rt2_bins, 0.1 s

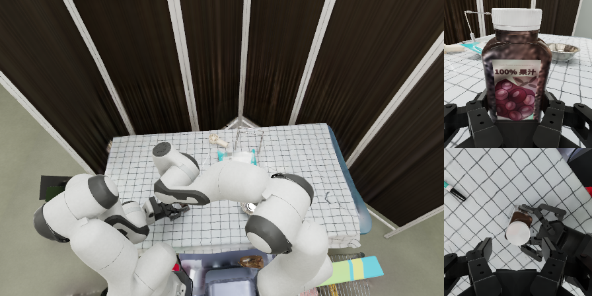R 375 184 214, 0 -1 -100, -76 65 0, 65. L 374 188 65, 45 -85 -26, -88 -47 1, 61. Camera -112 -28 1234, 57 0 -82, -2 -100 -2

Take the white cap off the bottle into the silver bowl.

0 127 128 122 128 128 128 61 128 128 128 128 128 128 193
